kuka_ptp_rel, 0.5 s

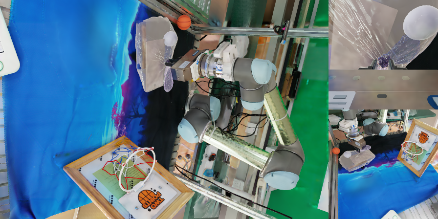R joints -46 -107 125 -107 -88 6, 321 -159 82, 1 0 -100, -77 -64 -1, 20. Camera 1091 -68 661, -80 10 -59, -59 -18 78

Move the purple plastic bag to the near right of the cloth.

PTP_REL {A1 0.06, A2 1.22, A3 2.39, A4 -3.60, A5 -0.01, A6 0.06}
GRIP(0.0)
